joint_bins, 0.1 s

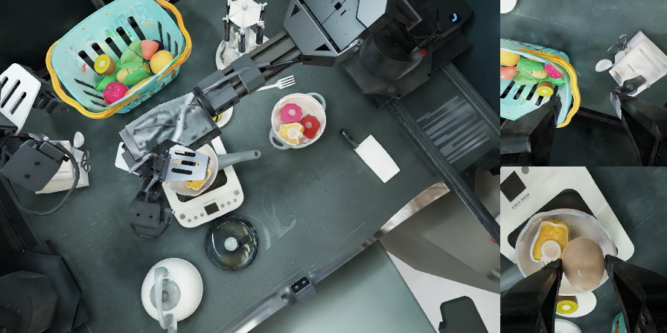R joints -2 41 -35 -2 83 -48, 43 64 87, 1 0 -100, 71 71 0, 41. L joints 32 -12 18 2 71 105, 186 179 220, 12 -20 -97, -24 95 -22, 53. Camera -123 13 716, 13 -10 -99, -58 -81 1

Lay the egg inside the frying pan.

128 128 128 128 128 128 104 128 128 128 128 128 128 221
